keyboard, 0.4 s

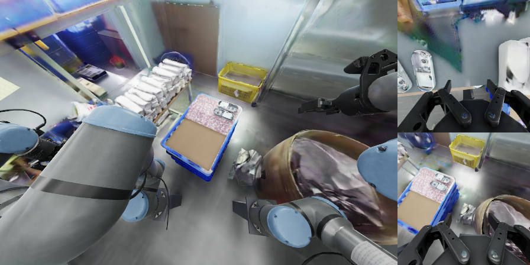R 394 343 268, 4 88 47, 99 1 -10, 87. L -648 502 157, 0 100 0, 58 0 81, 88. Camera 761, -6 87 49, 100 7 0

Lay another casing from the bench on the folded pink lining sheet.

L> a72 f60 s113
